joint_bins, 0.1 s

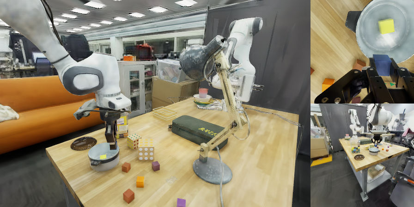R joints 28 26 -33 -129 28 150 26, 535 -68 101, 2 0 -100, 81 59 2, 25. Camera 143 -477 440, 84 46 -29, 49 -87 1

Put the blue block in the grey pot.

124 134 134 131 132 132 122 1
